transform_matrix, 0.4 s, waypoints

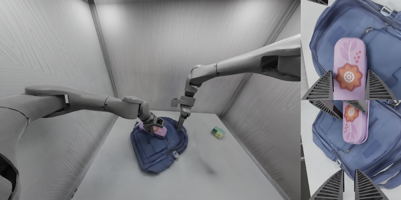R 433 -176 178, -29 17 -94, 90 -28 -33, 25. L 471 -10 127, 35 -26 -90, -84 34 -42, 82. Base. Camera 45 26 675, 83 0 -55, -1 -100 0
right matrix: 0.324 0.900 -0.291 0.433 0.943 -0.283 0.174 -0.176 0.075 -0.331 -0.941 0.178; gripper: 0.025
left matrix: -0.414 -0.841 0.347 0.471 -0.905 0.339 -0.259 -0.010 0.100 -0.421 -0.901 0.127; gripper: 0.082
base: 0.000 0.000 0.000

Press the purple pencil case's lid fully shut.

right gripper: 0.027
left matrix: -0.395 -0.882 0.257 0.472 -0.912 0.341 -0.229 -0.004 0.115 -0.325 -0.939 0.123; gripper: 0.077
